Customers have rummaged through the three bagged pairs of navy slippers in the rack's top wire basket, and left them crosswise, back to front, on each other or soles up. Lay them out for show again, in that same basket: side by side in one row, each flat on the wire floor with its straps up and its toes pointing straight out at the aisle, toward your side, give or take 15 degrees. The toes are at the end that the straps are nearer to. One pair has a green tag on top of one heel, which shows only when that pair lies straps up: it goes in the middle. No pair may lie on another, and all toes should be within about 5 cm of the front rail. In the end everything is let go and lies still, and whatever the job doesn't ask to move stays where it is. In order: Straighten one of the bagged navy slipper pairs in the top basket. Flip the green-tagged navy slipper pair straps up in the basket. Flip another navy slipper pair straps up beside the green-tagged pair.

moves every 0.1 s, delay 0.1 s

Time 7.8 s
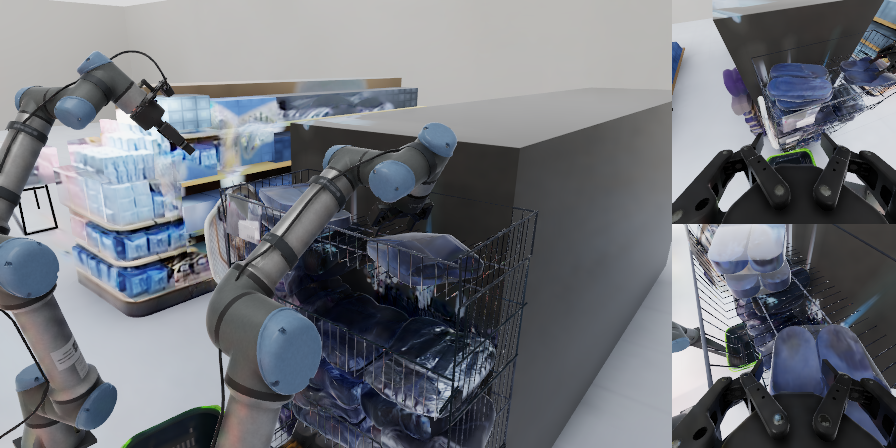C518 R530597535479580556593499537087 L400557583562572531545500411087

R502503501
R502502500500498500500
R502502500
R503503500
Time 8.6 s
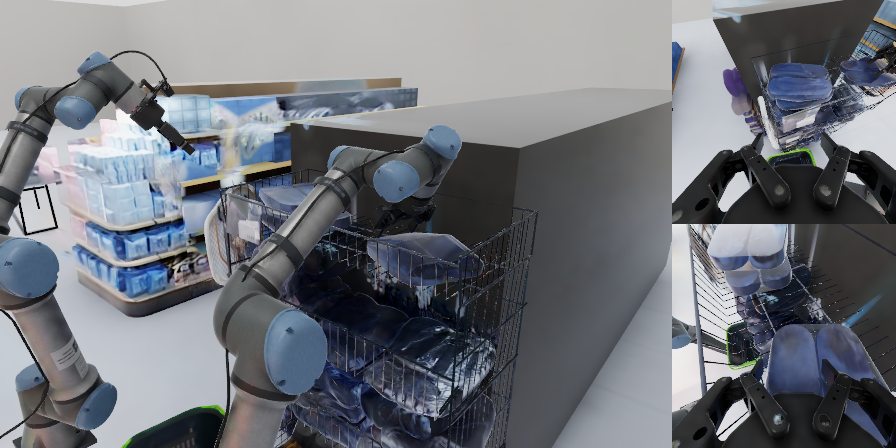C518 R531598535477581554592499540087 L400557583562572531545500411087

hold
hold
hold
hold
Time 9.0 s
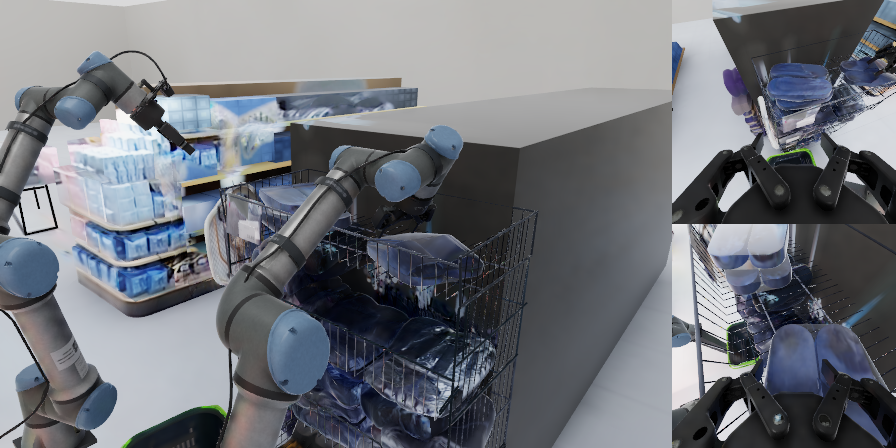C518 R532598536476581554591499541087 L400557583562572531545500411087

R502504496498500500500
R503507492496500499500
R504509489494501498500
R504509490495501498500
R503507492496501498500
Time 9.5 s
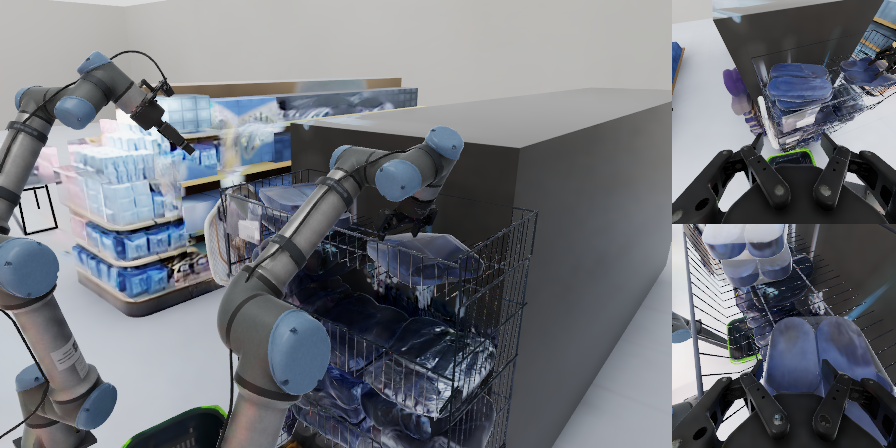C518 R533601533478584550591500540087 L400557583562572531545500411087

R502506493496500498500
R501504494497500498500
R501503495497500499500
R501504495497500499500
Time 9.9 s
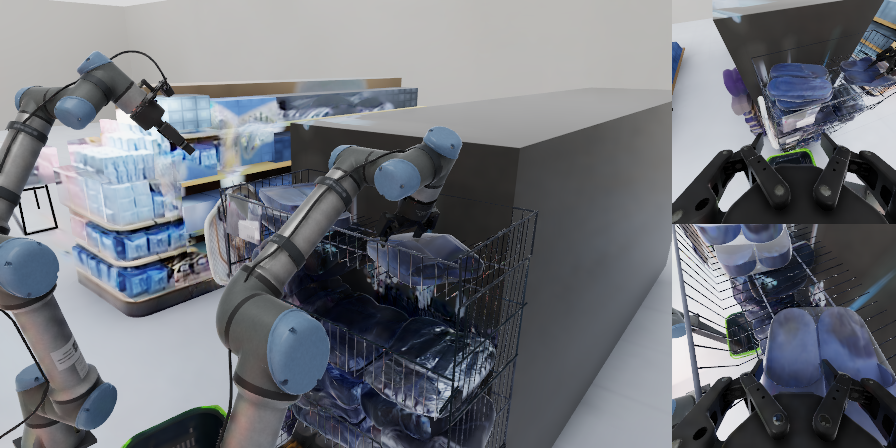C518 R534603530480586546592500540087 L400557583562572531545500411087

R501503495497500499500
R501505496497500499500
R501503496
R501503496498500499500
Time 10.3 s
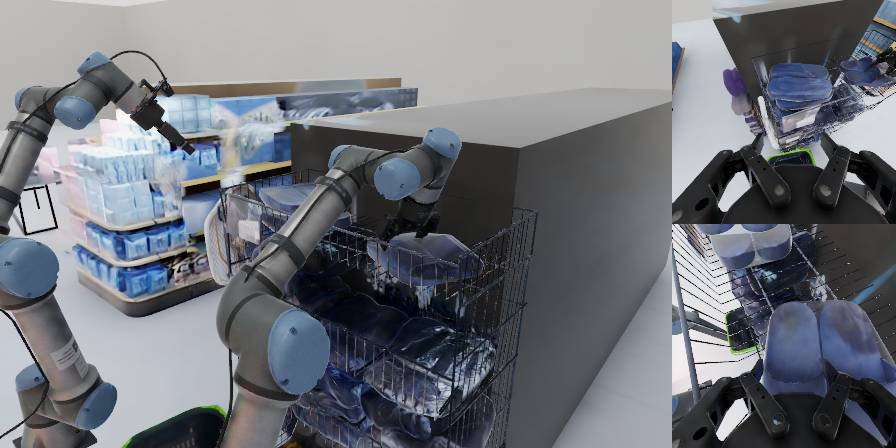C518 R535605529480588543592501540087 L400557583562572531545500411087

R501502497
R501502497498500499500
R500501497
R500501497498500499500
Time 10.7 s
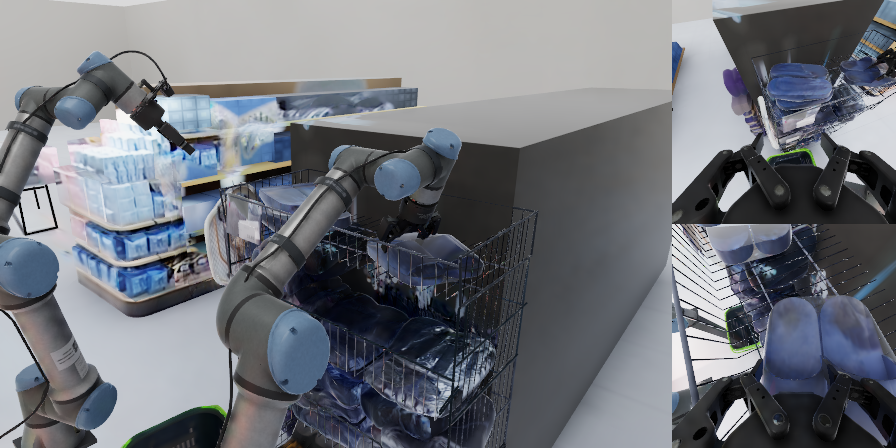C518 R535606528481589541592501540087 L400557583562572531545500411087

R500503498
R500501498
R500502498499500499500
R500500498
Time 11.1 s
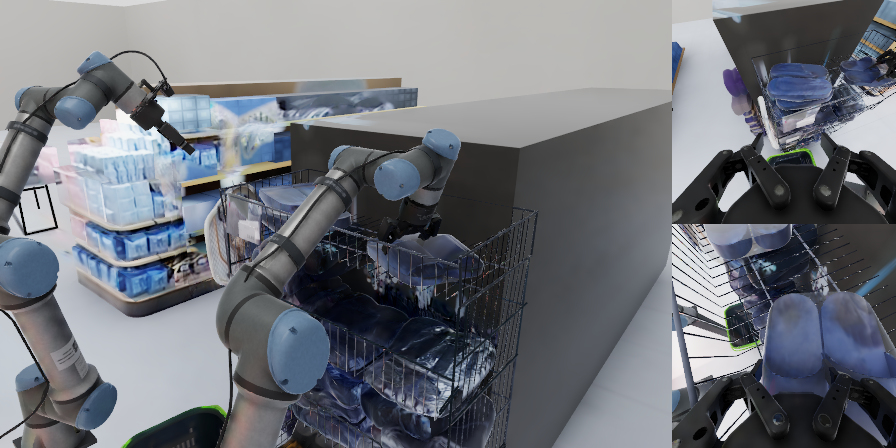C518 R536607527482590540592501540087 L400557583562572531545500411087

R500500497
R500501498499500500500
R500501498
R501501498498500499500
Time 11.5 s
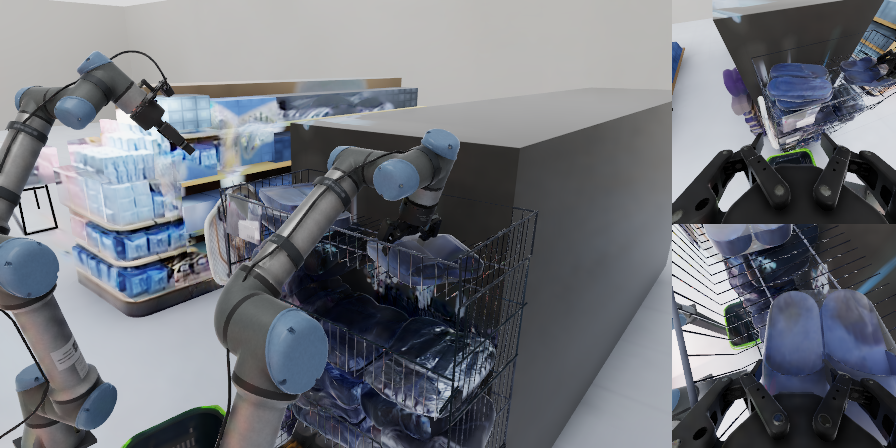C518 R536607526483590539592501540087 L400557583562572531545500411087

R501502498
R501501498
R500501499499500500460
R500499500500500500460
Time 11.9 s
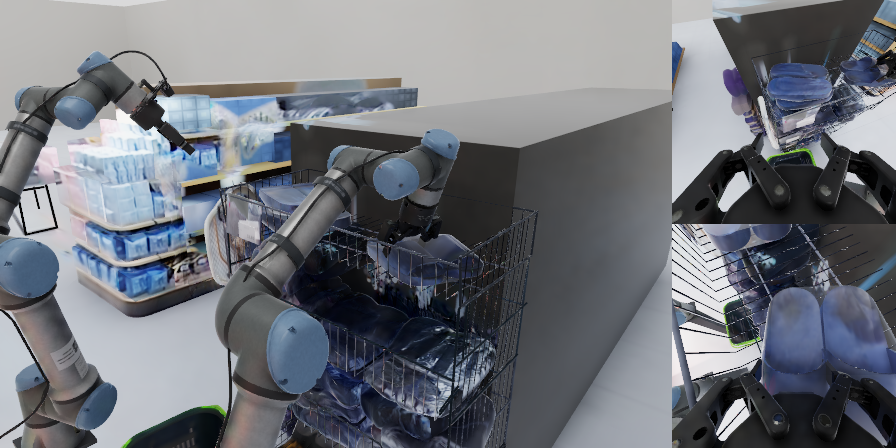C518 R536608525483591537592501540086 L400557583562572531545500411087

R500499500500500500460
R499501500500500500460
R500502500499500500460
R500502500499500500460
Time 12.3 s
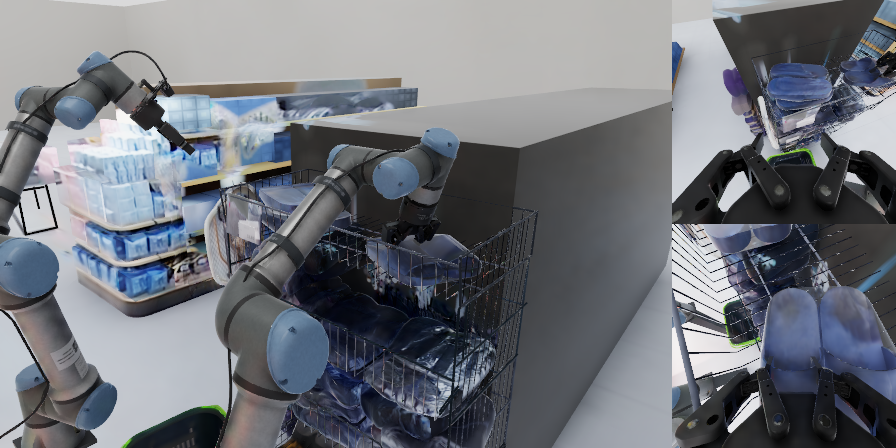C518 R536607525483591538592500540059 L400557583562572531545500411087

R500502500499500500460
R500503500500500500460
R500502500
R500502500
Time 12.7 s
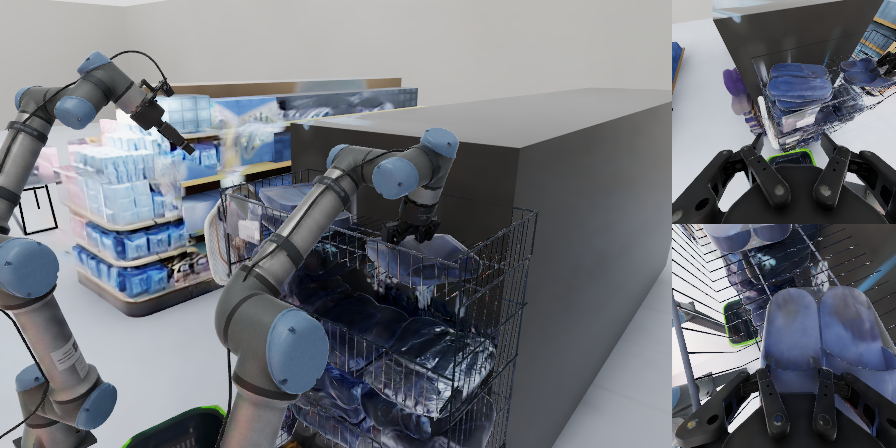C518 R536607525484591538592500540059 L400557583562572531545500411087

R500502500
R500503500
R500502500
R500502500
R500502500
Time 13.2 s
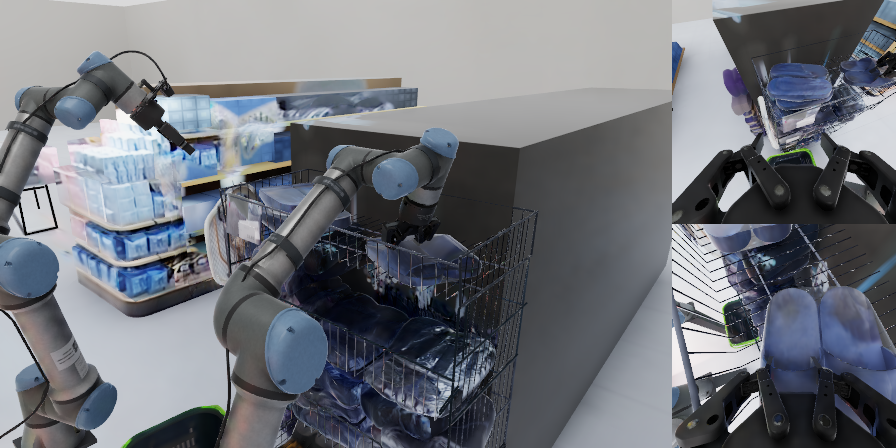C518 R536607525484591538592500540059 L400557583562572531545500411087

R500503500
R500503500
R500502500
R500502500
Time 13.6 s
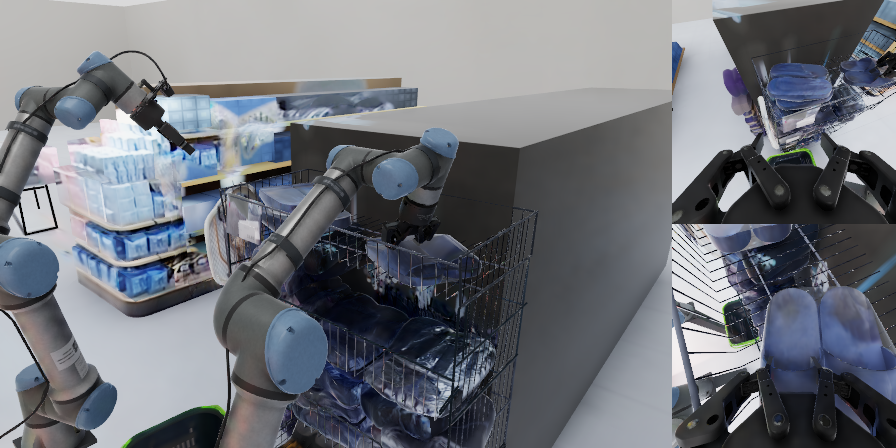C518 R536607525484591538592500540059 L400557583562572531545500411087

R500502500
R500503500
R500503500
R502492504500506497490
R504481508501512493490
R506478512503517491490
R506480512504518491490
R508484512503520493490
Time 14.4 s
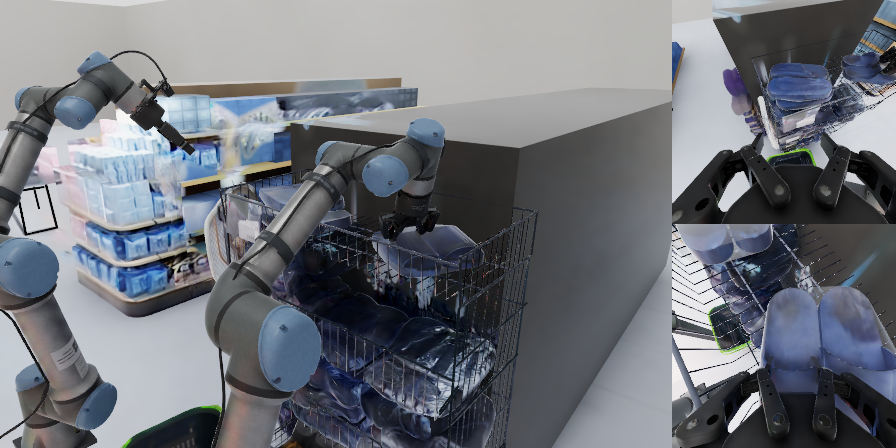C518 R538602528497591541596492525058 L400557583562572531545500411087

R510483513502521494490
R510485513501520496490
R509487512501519498490
R506492509501513499490
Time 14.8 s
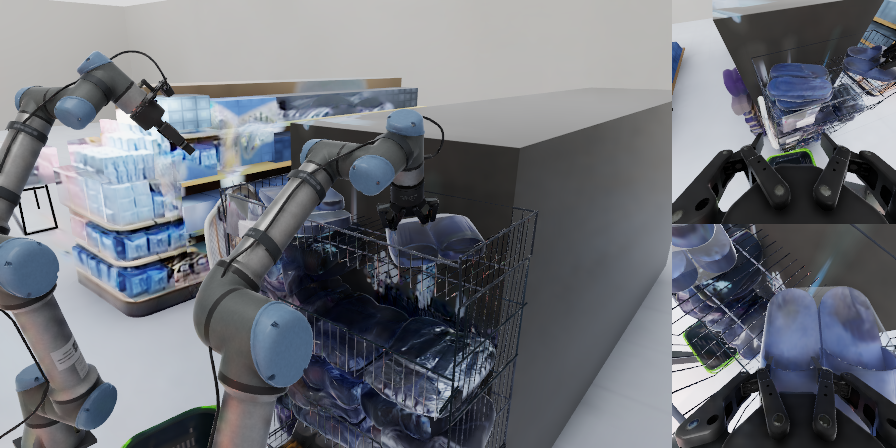C518 R541597533514590542599485500058 L400557583562572531545500411087

R507495509501514502490
R508496509501516503490
R510498508501521505490
R510502505501520505490
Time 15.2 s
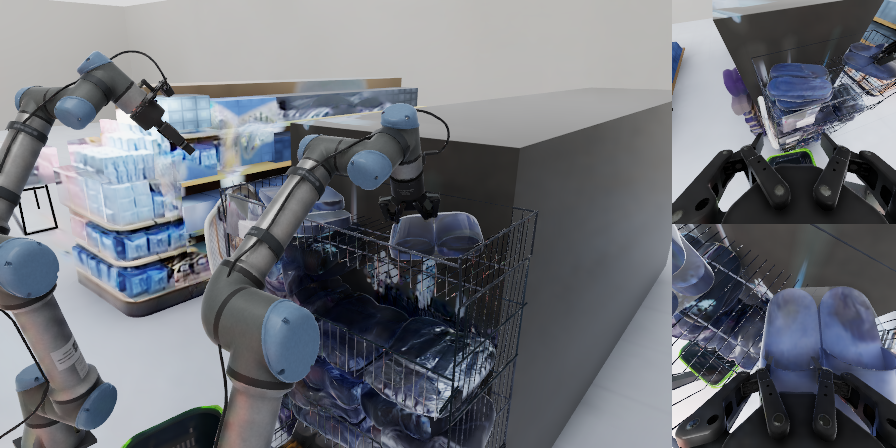C518 R544595536520590539597488480058 L400557583562572531545500411087

R508507503501519505490
R507509501500518504490
R504509500500514502490
R503506499500512502490
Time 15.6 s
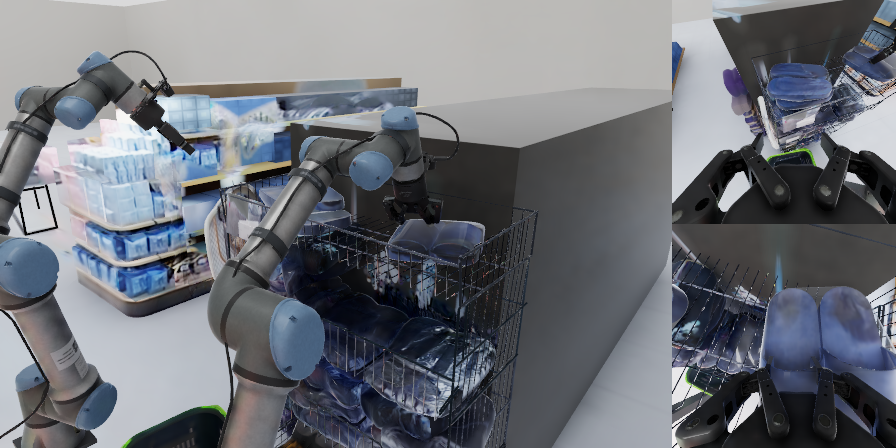C518 R547597537523591535591493459058 L400557583562572531545500411087

R502508500501510502490
R503506499501510502490
R503508499501509502490
R501502499500506501490
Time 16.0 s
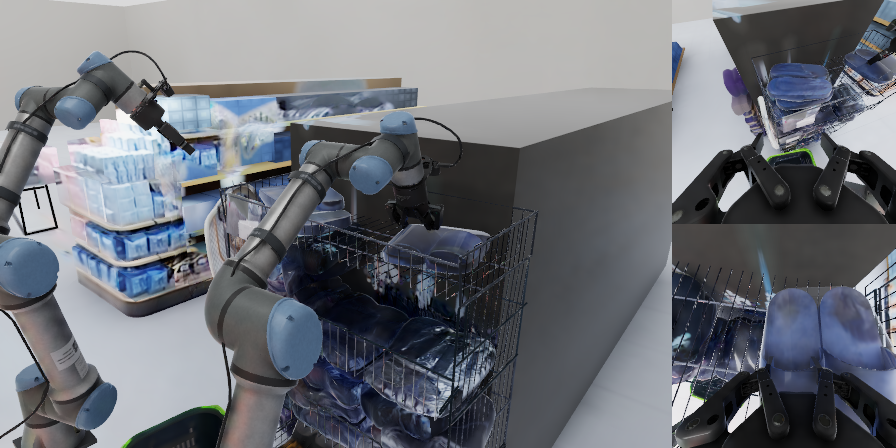C518 R549601536525591532584496446058 L400557583562572531545500411087

R500503499500504500490
R500502500500503500490
R500506500501503501490
R500503500501503501490
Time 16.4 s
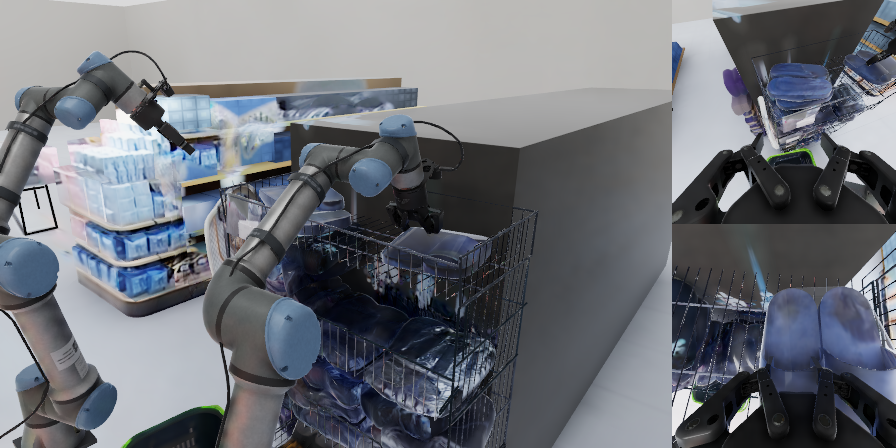C518 R549603536526592530581497441058 L400557583562572531545500411087

R500504500
R501502499501503500490
R500502499
R500502499501503500490
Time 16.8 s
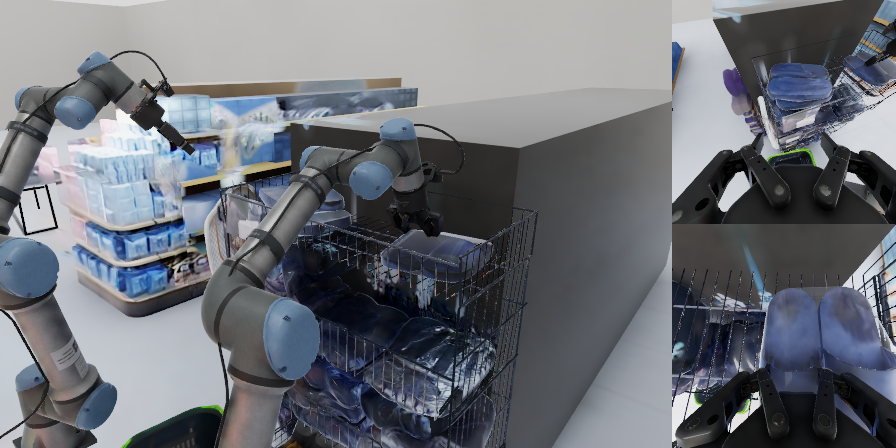C518 R549604536526592530579498439058 L400557583562572531545500411087

R500501499
R500501499
R500500499500501500490
R500500500
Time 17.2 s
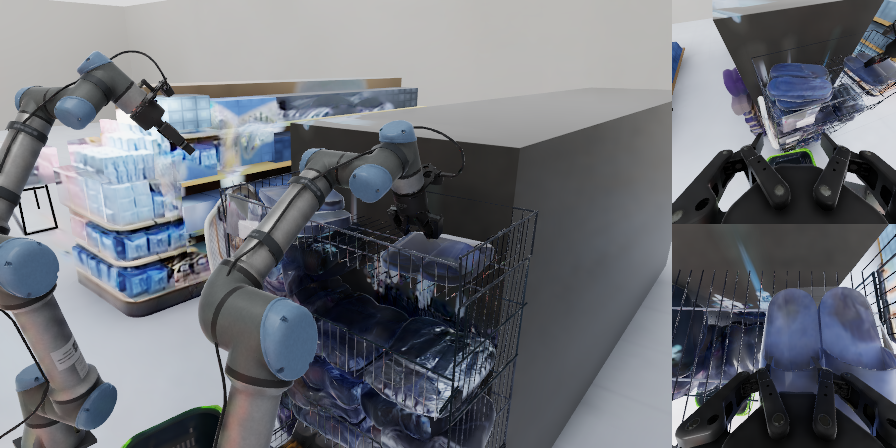C518 R550606536526592530578498437058 L400557583562572531545500411087

R500501500500502500490
R500502500
R500503500501502501490
hold
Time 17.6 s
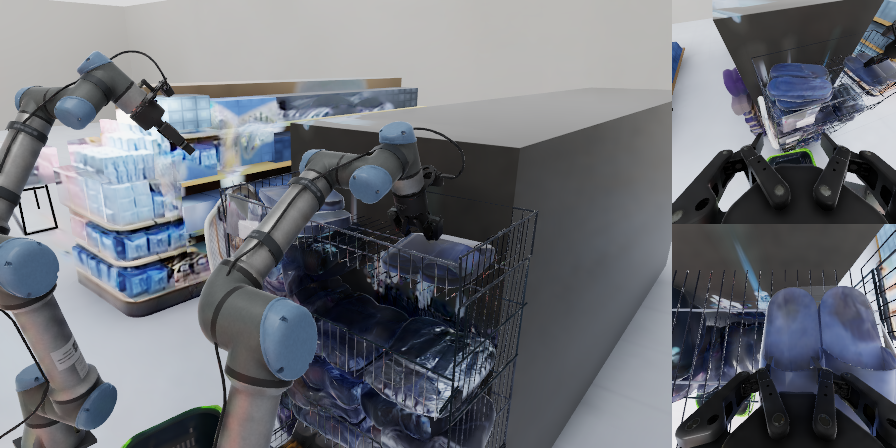C518 R550606536526592529576499436058 L400557583562572531545500411087

R500502500501502501490
R500502499
R500502499500502500490
R500502499
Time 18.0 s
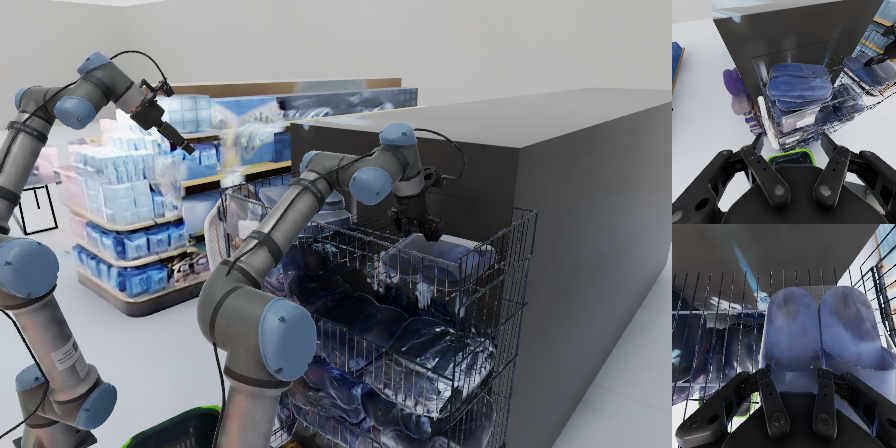C518 R550607536526592530575500434058 L400557583562572531545500411087

R500502500
R499502500
R499502500
R499502500
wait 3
R499502500499500500522
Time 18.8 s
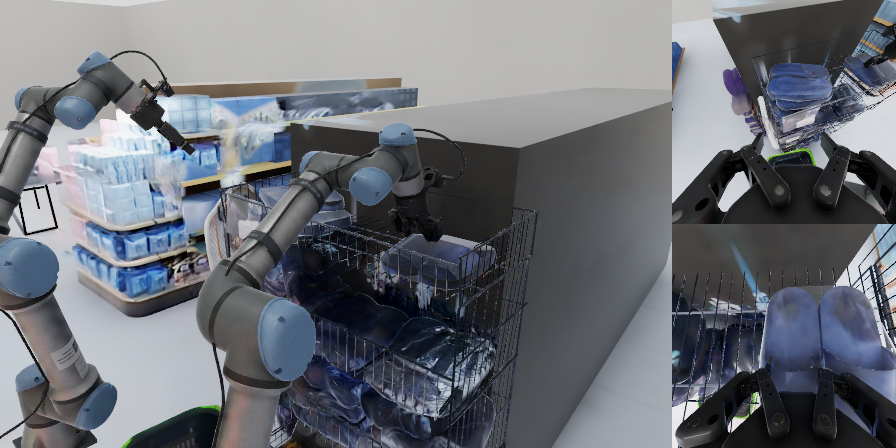C518 R550607536527592530575500433058 L400557583562572531545500411087

R499502500499500500522
R499502500499500500522
R499501500500500501514
hold
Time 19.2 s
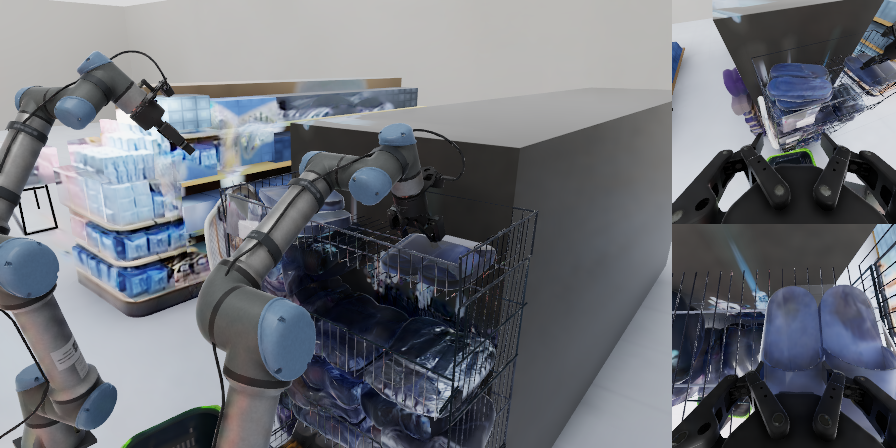C518 R550607536527592529575499433080 L400557583562572531545500411087

hold
hold
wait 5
R496481495504501503500
R492461489509502507500
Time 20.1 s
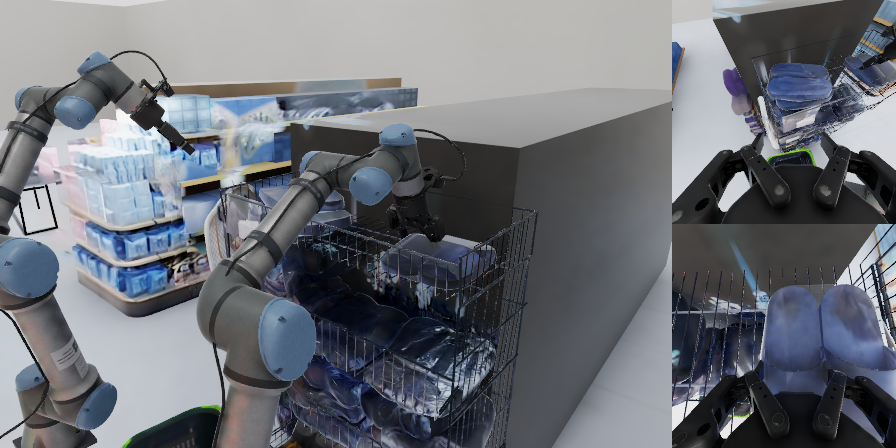C518 R550607536526592530575501433080 L400557583562572531545500411087

R486455492514503511488
R483464499516503514488
R483481505510502510490
R485490506505501506500
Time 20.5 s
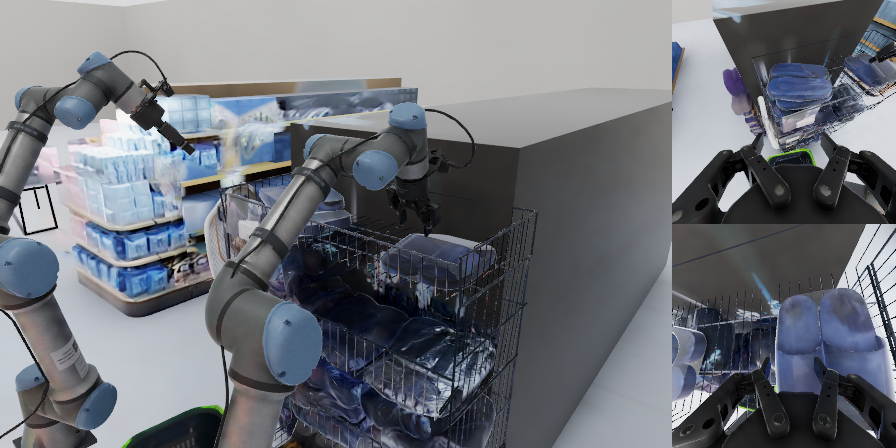C518 R545593534515589544571521433068 L400557583562572531545500411087

R486498508500501502500
R485497509501501503500
R484495509
R484497508501501503500
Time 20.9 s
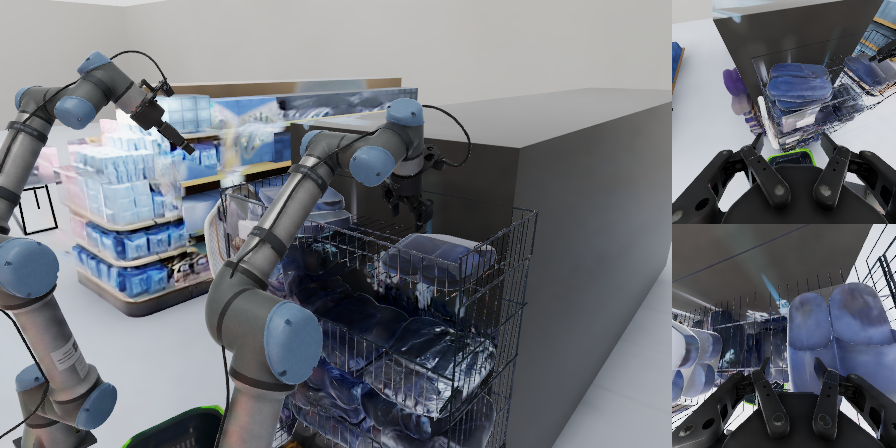C518 R540591536512588546569526432069 L400557583562572531545500411087

R484496508
R486497507501501503500
R486497508
R485497507501500503500
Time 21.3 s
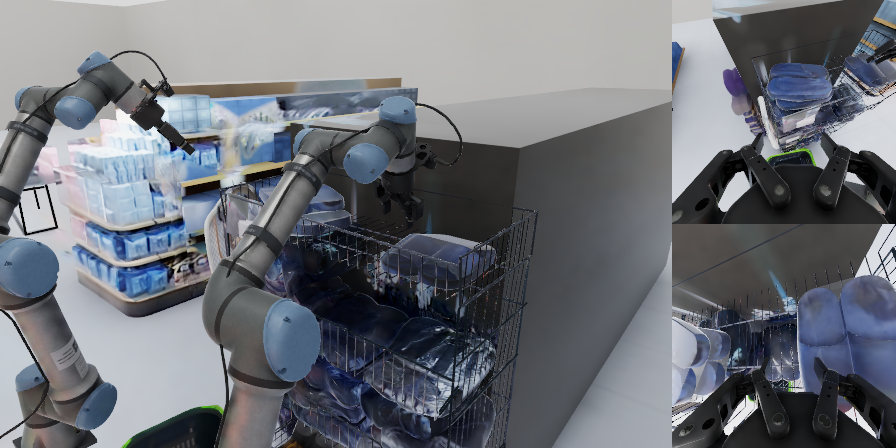C518 R535590539509588546567529432069 L400557583562572531545500411087

R484498508501500503500
R484498508501501503500
R484498509501501503500
R484498509
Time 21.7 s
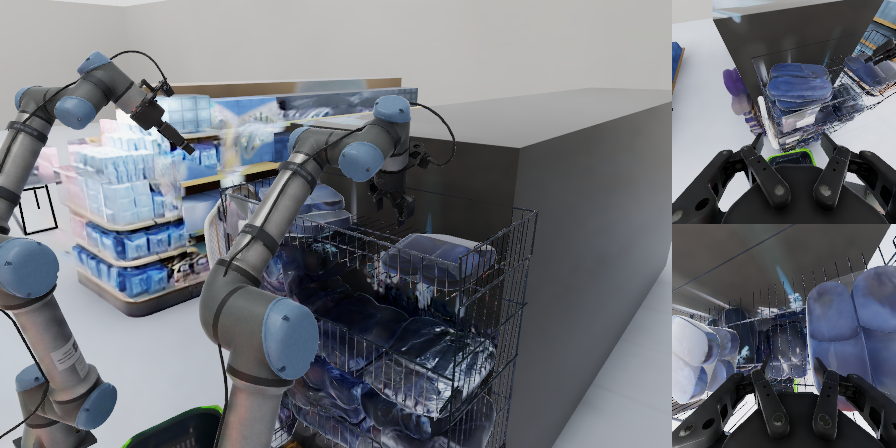C518 R529590542506588547565532431069 L400557583562572531545500411087

R485498508500500503500
R486498508500500503500
R486498508501500504500
R485500509501500504500
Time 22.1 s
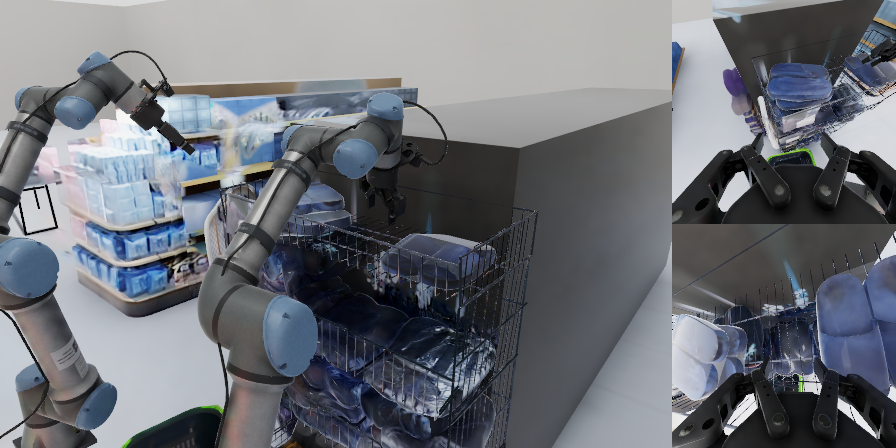C518 R524589545504588548564535431069 L400557583562572531545500411087

R484499509501500505500
R484497508502501505500
R485498509502501505500
R485500510501501505500
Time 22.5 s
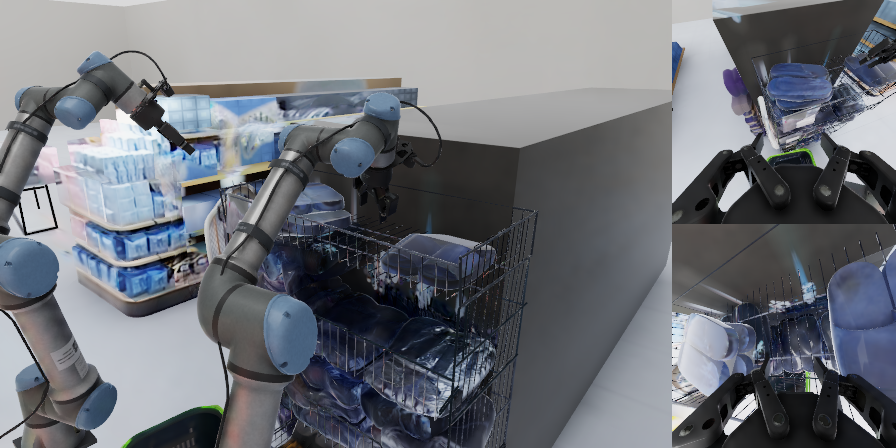C518 R520588547499587549561539431069 L400557583562572531545500411087

R484498509501500505500
R485499508501500505500
R486500508501500504500
R486498508501501504500
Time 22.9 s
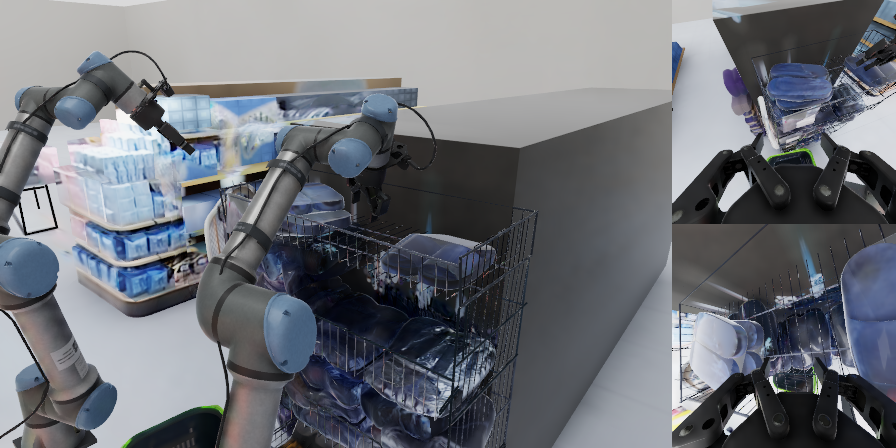C518 R514588551493586550558544431069 L400557583562572531545500411087

R485498509501501504500
R484498509501500505500
R484499509501500505500
R484499509501500505500
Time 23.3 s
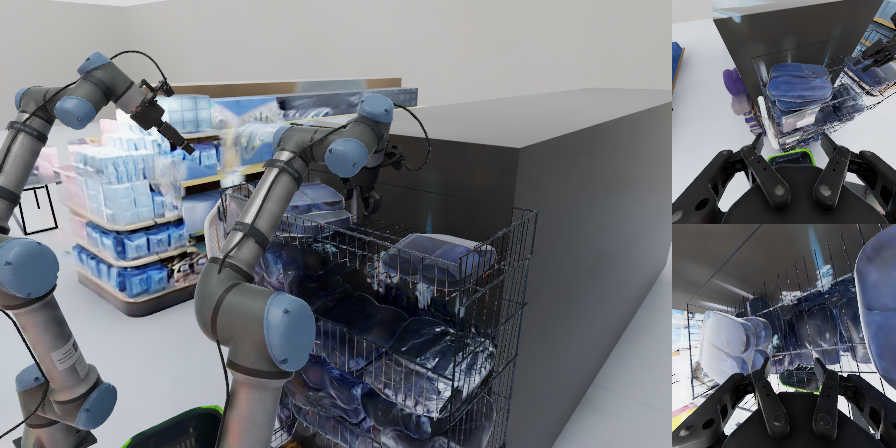C518 R509588554489585551555548431069 L400557583562572531545500411087

R485500509501501505500
R485498508501500504500
R486499508501500504500
R485499509501500504500
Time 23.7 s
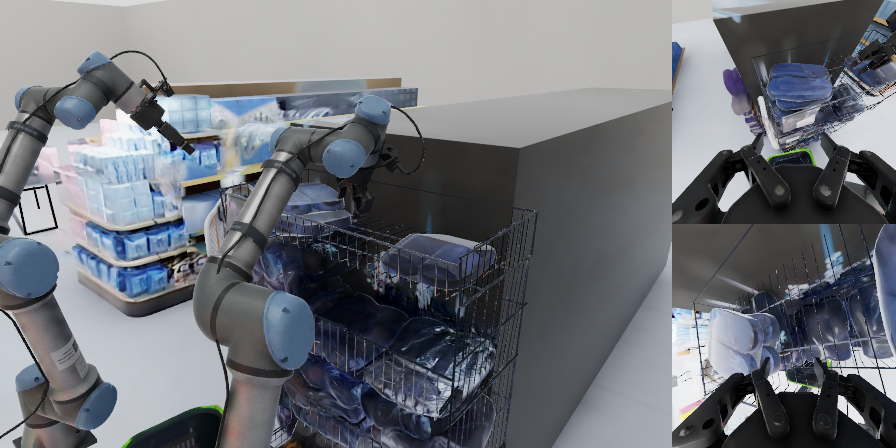C518 R504588556485584552551552431069 L400557583562572531545500411087

R485500510501501504500
R485499510501500504500
R485499510502500504500
R485499510502500505500
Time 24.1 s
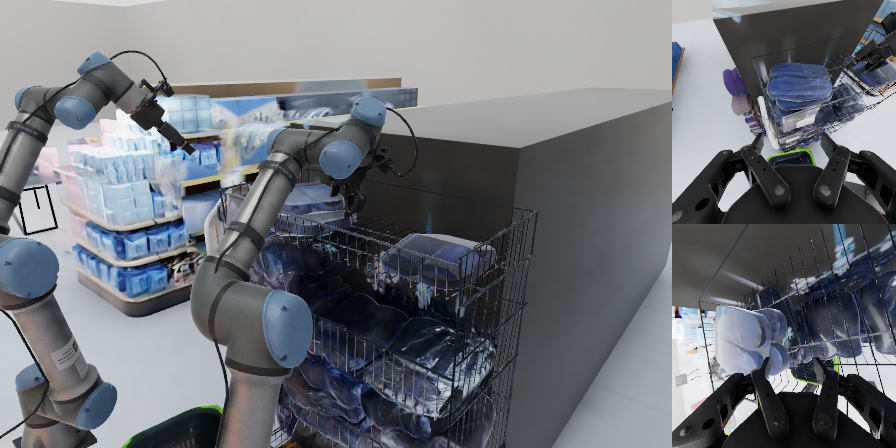C518 R499587560480582553548556432069 L400557583562572531545500411087

R485500510501501505500
R486498509501500504500
R486499509501501504500
R486500509502501504500
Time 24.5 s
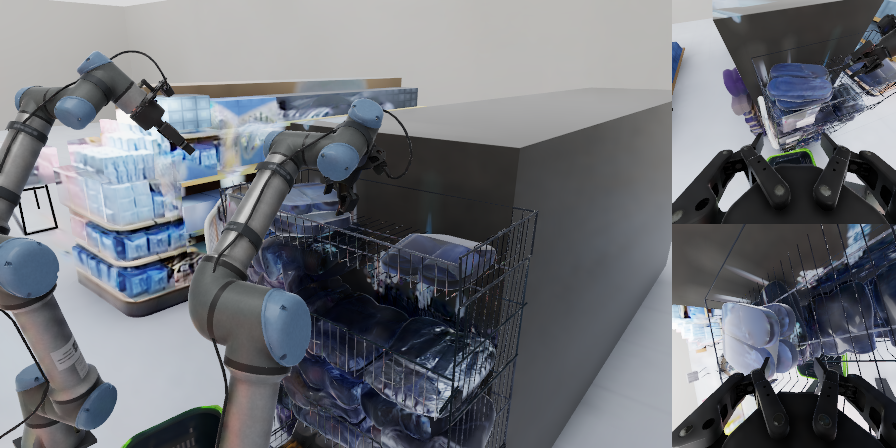C518 R494587563477580555544559432069 L400557583562572531545500411087

R484500508503501504500
R484499507503501503500
R483499507503501504500
R484499507502501504500
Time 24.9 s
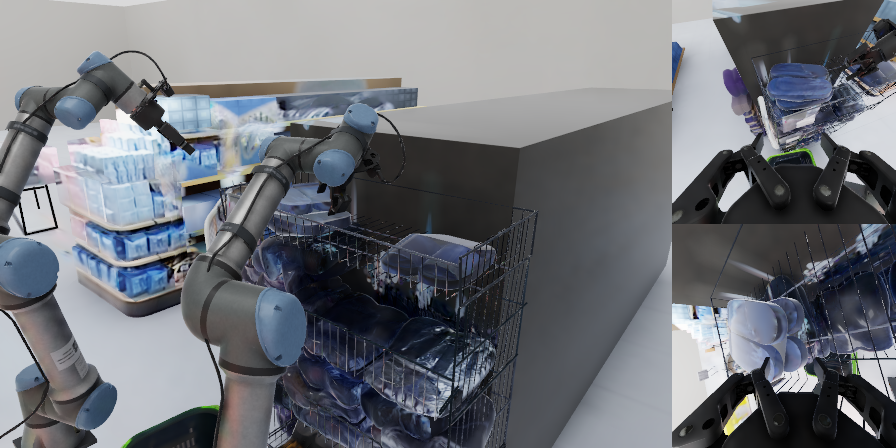C518 R489587566474578557541563434069 L400557583562572531545500411087

R484500508503501504500
R485499507502501503500
R486500506503502503500
R487499504502502502500
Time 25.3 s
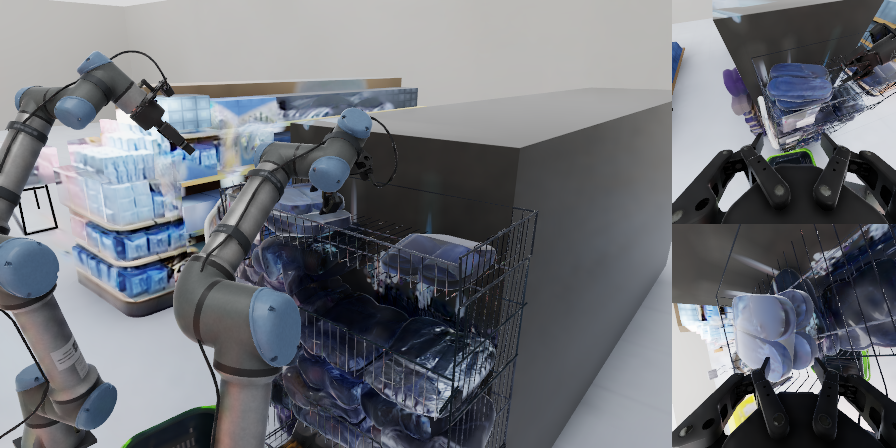C518 R484587569471574560536567435069 L400557583562572531545500411087

R488501504503502502500
R489500503
R490501503502501502500
R491500503
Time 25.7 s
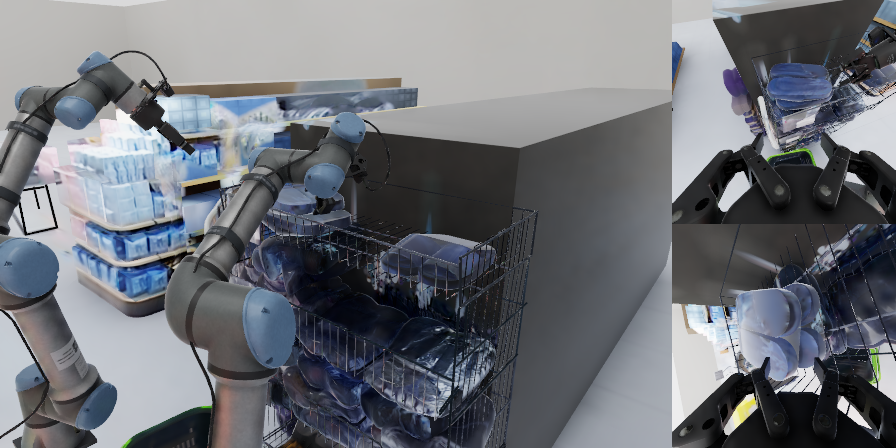C518 R480588570470572563533570436069 L400557583562572531545500411087

R492500503502501502500
R493500502
R493500501502501501500
R493500501
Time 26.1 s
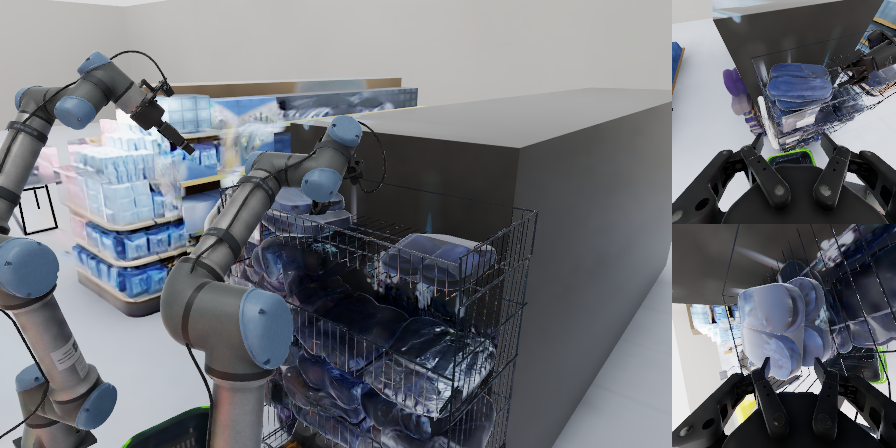C518 R478588571470570565530571437069 L400557583562572531545500411087

R494500501502501501500
R495500502
R495500501
R495500501
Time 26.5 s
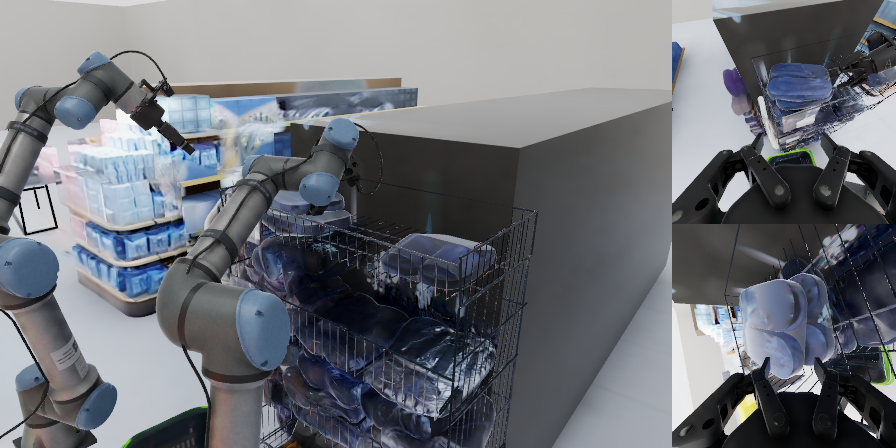C518 R476588572470568566529573438069 L400557583562572531545500411087

R496500501501500501500
R496500501
R496499501
R497499500
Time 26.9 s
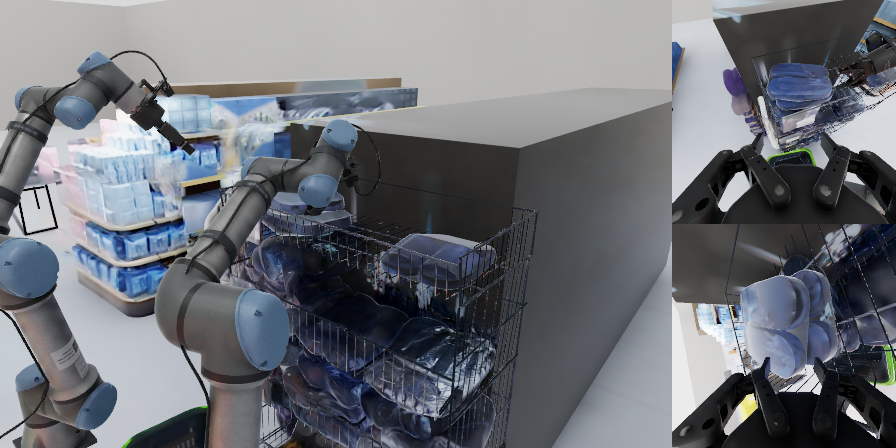C518 R474588573469568567528574439069 L400557583562572531545500411087

R497500501501501500500
R497500501
R496500501
R496499500501500501500
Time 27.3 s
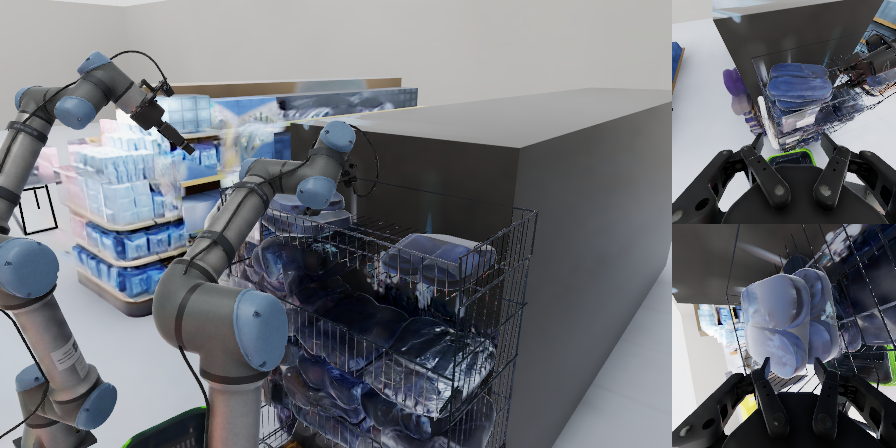C518 R474588573470567568527574439069 L400557583562572531545500411087

R496500500
R496500500
R498500500
R498499500
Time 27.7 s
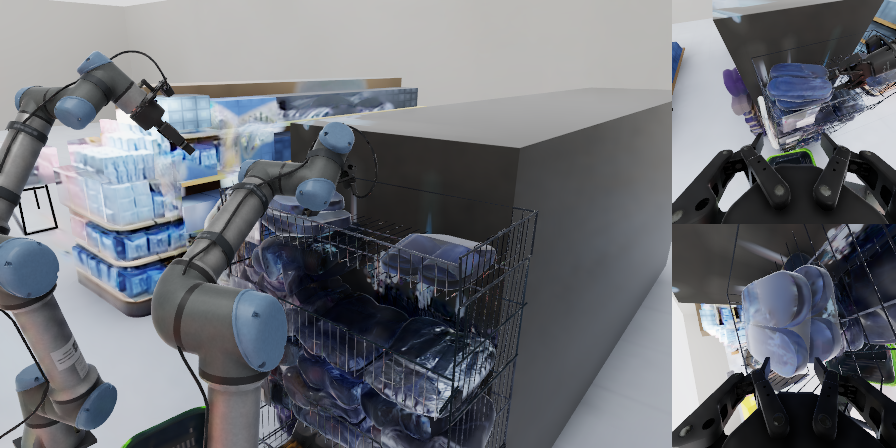C518 R473588573469566568527575439069 L400557583562572531545500411087

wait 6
R498503504
R497505507
R496507510
R497507510
R497507509
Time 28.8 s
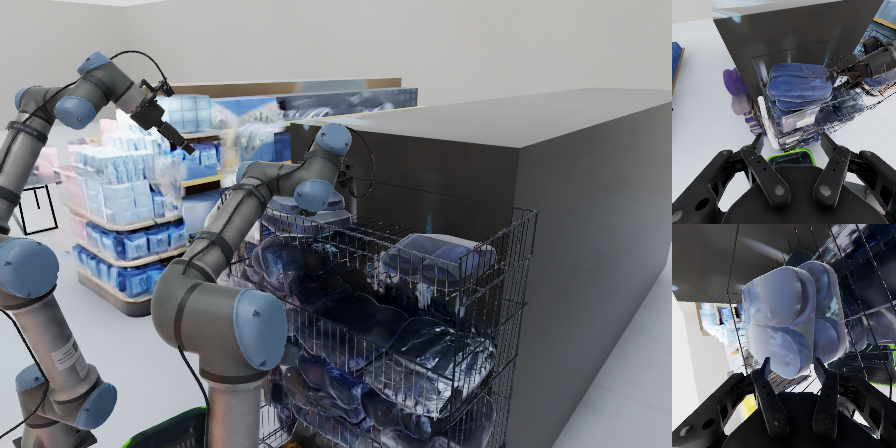C518 R471589575469566568527575440069 L400557583562572531545500411087

R498505506
R499505505
R499506505
R499507506
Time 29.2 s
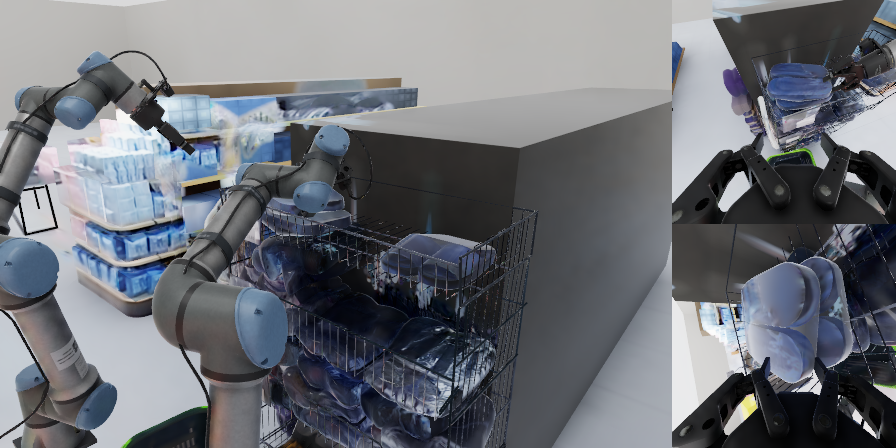C518 R470590577469566568527575440069 L400557583562572531545500411087

R498506505
R499506505
R499505505500501500500
R499505504
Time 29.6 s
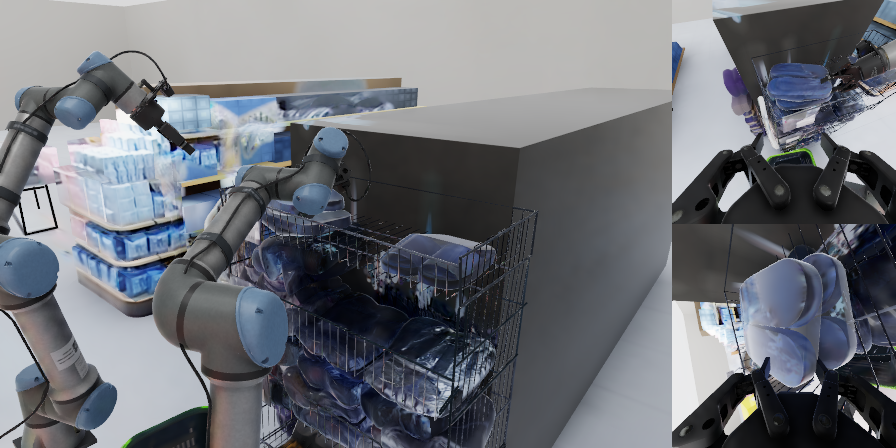C518 R469592579469566569527575440069 L400557583562572531545500411087

R499505504
R499503502
R499502503
R499503503
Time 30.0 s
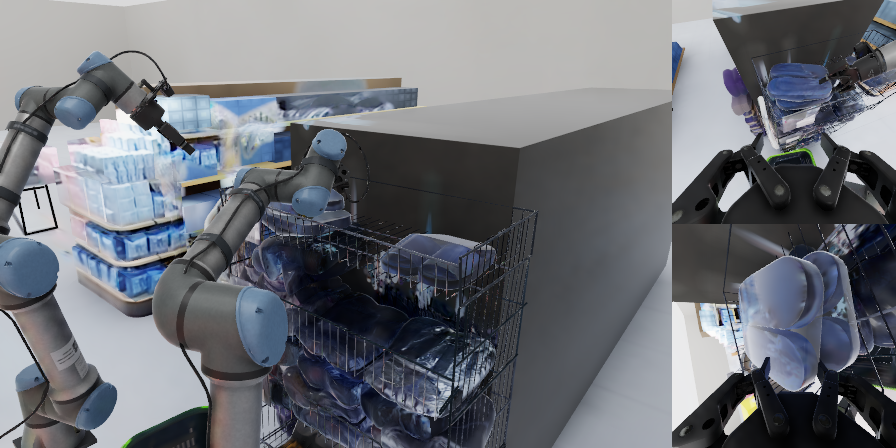C518 R469593580470566569526575440069 L400557583562572531545500411087

R499504503
R500504502
R500503503500500500487
R500502503500500500487
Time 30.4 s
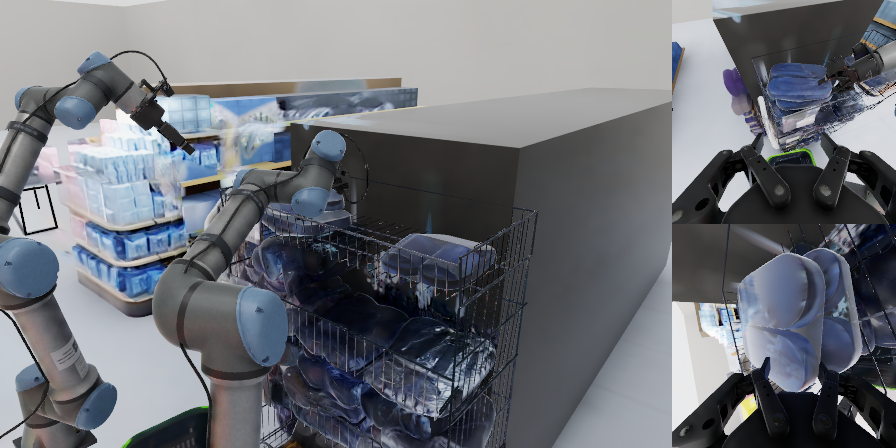C518 R469594580470566569526575440069 L400557583562572531545500411087

R500502503500500500488
R499502503
R499502504
R499502504
